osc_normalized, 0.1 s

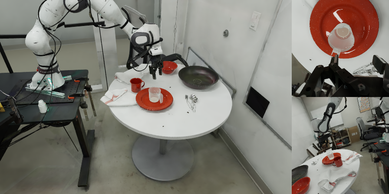R 713 -80 187, 13 -19 -97, 61 79 -8, 75. Camera 544 -1257 911, 6 80 -60, 100 -7 0

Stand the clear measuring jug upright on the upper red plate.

[-0.018, 0.003, 0.013, 0.000, 0.000, 0.000, -1.00]
